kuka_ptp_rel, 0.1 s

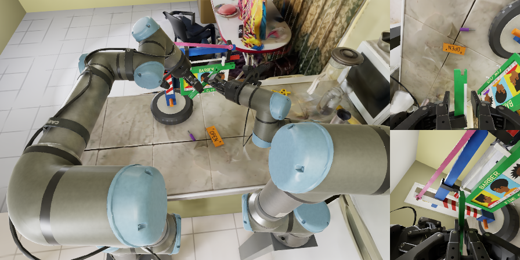R joints 82 -92 141 -207 -42 -311, 486 -39 329, 73 63 -25, 10 -47 -88, 9. L joints -95 -86 -103 -72 62 -127, 466 2 318, 9 -46 -88, 88 45 -14, 40. Camera -155 49 945, 56 -3 -83, -9 -100 -3

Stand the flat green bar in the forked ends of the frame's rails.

R: GRIP(0.0)
L: PTP_REL {A1 0.86, A2 0.77, A3 1.16, A4 -2.34, A5 -0.16, A6 0.87}
L: GRIP(39.6)
